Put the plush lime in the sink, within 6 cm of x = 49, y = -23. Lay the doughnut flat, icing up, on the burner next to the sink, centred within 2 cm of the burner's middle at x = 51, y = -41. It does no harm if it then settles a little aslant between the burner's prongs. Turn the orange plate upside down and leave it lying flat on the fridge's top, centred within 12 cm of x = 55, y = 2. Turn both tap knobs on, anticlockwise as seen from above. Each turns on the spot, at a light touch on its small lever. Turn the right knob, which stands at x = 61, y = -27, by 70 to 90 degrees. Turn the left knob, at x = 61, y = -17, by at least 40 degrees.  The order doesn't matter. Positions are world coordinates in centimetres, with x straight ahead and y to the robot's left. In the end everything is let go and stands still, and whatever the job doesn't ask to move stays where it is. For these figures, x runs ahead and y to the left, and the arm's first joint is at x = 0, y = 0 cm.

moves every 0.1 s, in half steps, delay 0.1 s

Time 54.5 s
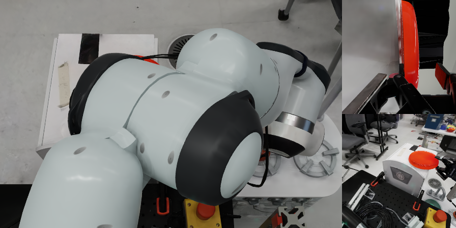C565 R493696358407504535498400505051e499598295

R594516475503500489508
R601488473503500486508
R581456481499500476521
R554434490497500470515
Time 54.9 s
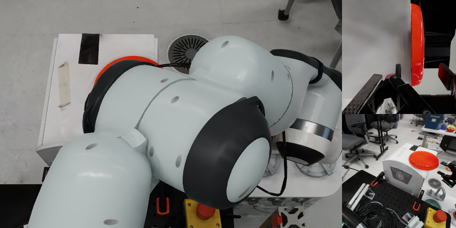C565 R504698354407510535492401507060e501599294

R530424500494500467523
R514426506491500467514
R503446506494502473514
R500464503496504479508
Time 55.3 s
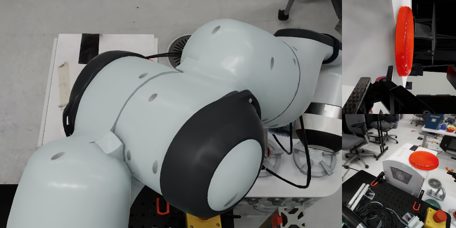C565 R509686353409525532477403510086e497589291

R503484500499506487500
R506498497500506492500
R510504499500506494500
R510506502500506494500
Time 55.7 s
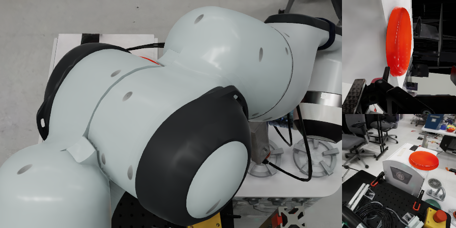C565 R509684352410529532473404511088e493584289

R510504505500504494500
R510502505503504494500
R507498504502504496500
R506496503
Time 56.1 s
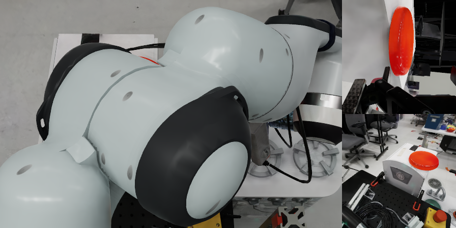C565 R509685352410530532472405512088e493584289

R503496503
hold
hold
hold
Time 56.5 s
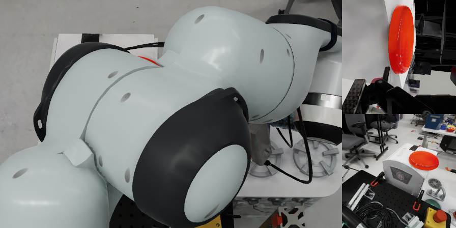C565 R510684352411531533471405512088e493583288

hold
hold
hold
hold
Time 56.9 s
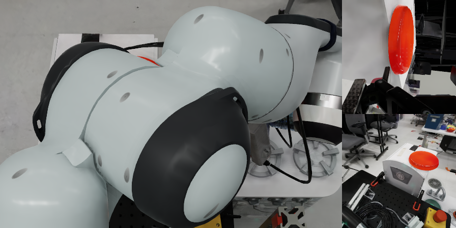C565 R510684352411531533471405512088e493583288

hold
hold
hold
hold
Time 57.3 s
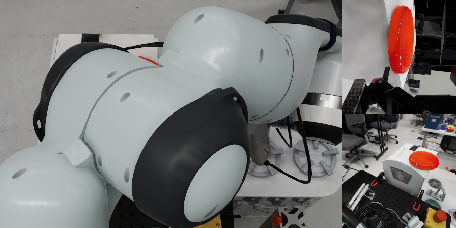C565 R510684353411531534471405512088e493583288

hold
hold
hold
hold
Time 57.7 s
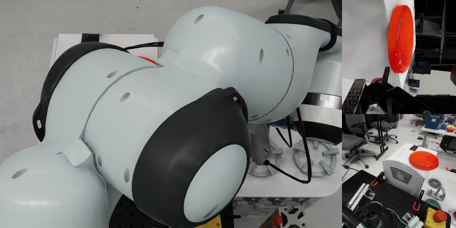C565 R510684353411531534471405512088e493583288

done
